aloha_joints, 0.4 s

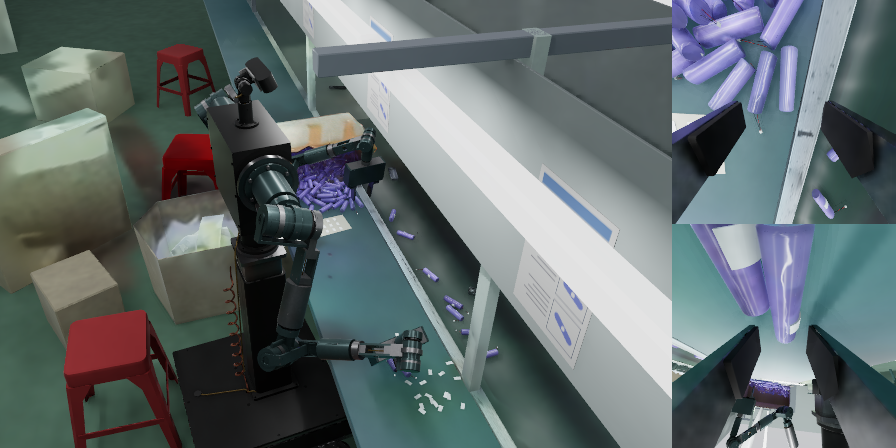R joints -111 76 149 -113 65 128 60, 235 -483 27, 10 58 -81, -99 -1 -13, 37. L joints -116 -98 125 -90 -2 122 -128, 487 269 62, -2 17 -99, 100 6 -1, 62. Camera -340 -1516 1269, 31 77 -56, 93 -37 0
[-2.026, -1.711, 2.186, -1.564, -0.030, 2.125, -2.240, 0.78, -1.939, 1.320, 2.595, -1.964, 1.126, 2.237, 1.050, 0.47]

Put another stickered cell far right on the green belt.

[-2.049, -1.700, 2.195, -1.574, -0.056, 2.149, -2.259, 0.78, -1.963, 1.304, 2.570, -1.954, 1.153, 2.203, 1.056, 0.00]
